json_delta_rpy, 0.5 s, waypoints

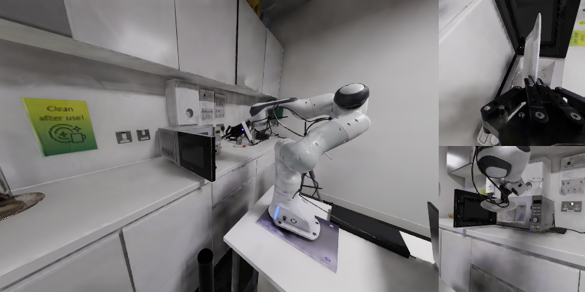R 444 -21 196, 56 70 -44, 29 33 90, 6. Camera -139 627 353, 67 -70 -24, -72 -69 0

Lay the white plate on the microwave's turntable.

{"arm": {"position": {"x": 5.5, "y": -4.6, "z": 11.8}, "rotation": {"roll": 0.4, "pitch": -1.8, "yaw": -1.0}, "grip": 0.00}}
